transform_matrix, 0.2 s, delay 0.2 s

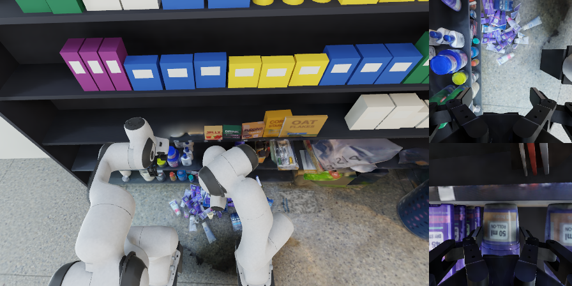R 510 -97 48, 97 -14 -20, 14 99 0, 52. L 334 231 319, 2 -2 -100, -100 -3 -2, 85. Camera -165 -40 1250, 56 0 -83, -1 -100 0
right matrix: -0.201 0.144 0.969 0.510 0.033 0.990 -0.141 -0.097 -0.979 0.003 -0.204 0.048; gripper: 0.052
left matrix: 0.029 -0.999 0.022 0.334 -0.999 -0.029 -0.017 0.231 0.018 -0.022 -1.000 0.319; gripper: 0.085

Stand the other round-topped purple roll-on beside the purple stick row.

right matrix: -0.202 0.146 0.968 0.511 0.030 0.989 -0.143 -0.097 -0.979 0.000 -0.204 0.048; gripper: 0.067
